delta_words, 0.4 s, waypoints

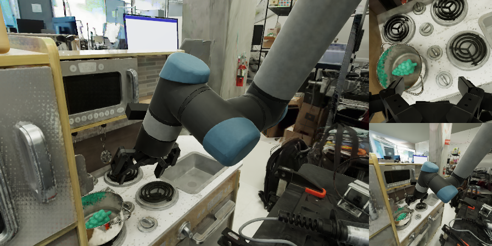R -94 306 455, -35 90 26, 82 16 55, 85. Camera 466, 1 35 94, 100 -3 0

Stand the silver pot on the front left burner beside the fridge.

done
